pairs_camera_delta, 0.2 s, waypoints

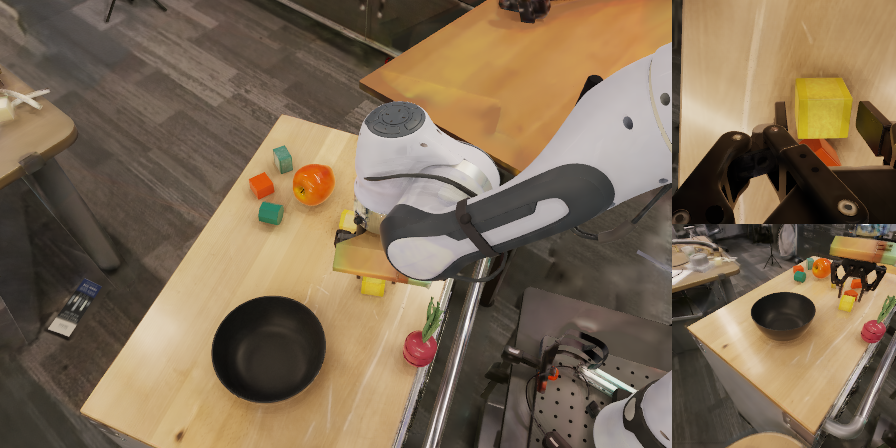R 68 84 901, 1 61 80, -99 -13 11, 55. Camera 817, 0 -60 -80

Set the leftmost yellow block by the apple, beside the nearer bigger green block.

position x=-4 y=+10 z=+22 rotation rx=+0.8 ry=-0.5 rz=+0.2
